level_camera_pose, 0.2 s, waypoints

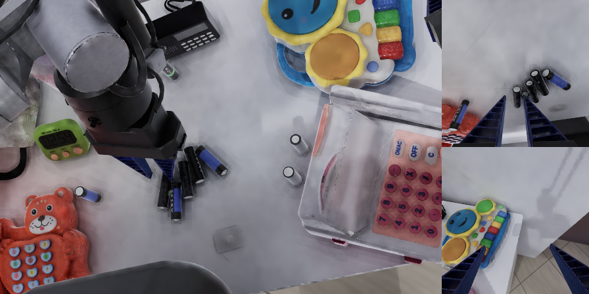R 67 684 359, -33 59 74, 91 0 41, 103. L -338 810 194, -4 96 -26, 99 0 -14, 29. Camera 835, -29 92 25, 95 30 0
R517671340467559574591500541103 L416703299496596474599500486029

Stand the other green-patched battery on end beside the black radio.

L416706298496596473599500485026
